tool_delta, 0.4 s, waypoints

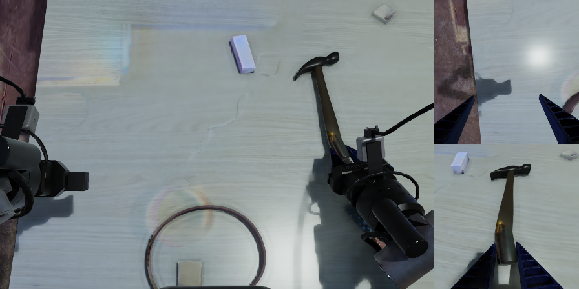R 304 824 277, -18 57 80, 97 0 23, 31. L -248 724 179, 0 96 27, 100 0 0, 103. Camera 902, 5 94 33, 100 -6 0

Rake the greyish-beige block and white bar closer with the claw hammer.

R499613500469500522469 L500500500500500500501
